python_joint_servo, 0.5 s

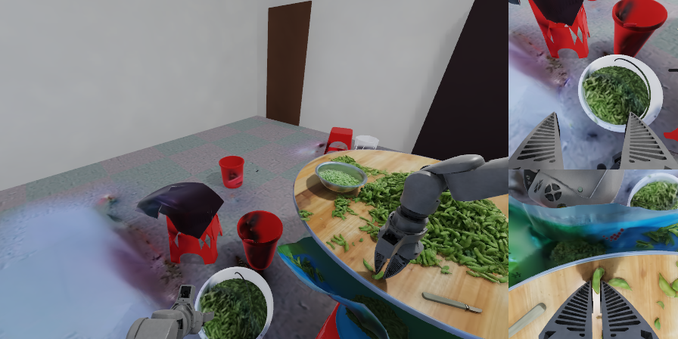R joints 71 -66 -155 -102 4 5 53, 438 -374 22, 0 1 -100, 84 54 0, 14. L joints 67 1 0 -103 1 55 1, 435 249 -223, 50 4 -87, 0 -100 -4, 118. Base. Camera 44 25 624, 87 0 -50, 0 -100 -1
right.servo_j([1.247, -1.144, -2.697, -1.783, 0.064, 0.083, 0.924])
right.gripper.move(0.014)
left.servo_j([1.178, 0.019, -0.002, -1.797, 0.015, 0.967, 0.011])
left.gripper.move(0.118)
base.move(0.000, 0.000, 0.000)

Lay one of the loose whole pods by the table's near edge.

right.servo_j([1.237, -1.141, -2.696, -1.779, 0.060, 0.081, 0.917])
right.gripper.move(0.012)
